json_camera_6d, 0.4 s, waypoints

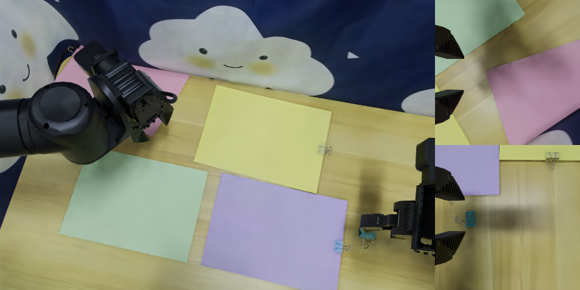R 328 167 683, 1 29 96, 98 21 -7, 47. L -137 -38 727, 0 29 96, 72 -66 20, 47. Camera 793, 0 -29 -96
{"right": {"position": [0.328, 0.167, 0.683], "rotation": [0.221, -0.934, 0.281, 0.975, 0.210, -0.070], "gripper": 0.047}, "left": {"position": [-0.137, -0.038, 0.727], "rotation": [-0.690, -0.694, 0.206, 0.724, -0.660, 0.201], "gripper": 0.047}}

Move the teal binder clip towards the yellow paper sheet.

{"right": {"position": [0.335, 0.181, 0.684], "rotation": [0.221, -0.933, 0.284, 0.975, 0.210, -0.068], "gripper": 0.047}, "left": {"position": [-0.137, -0.039, 0.726], "rotation": [-0.692, -0.692, 0.206, 0.722, -0.662, 0.203], "gripper": 0.047}}
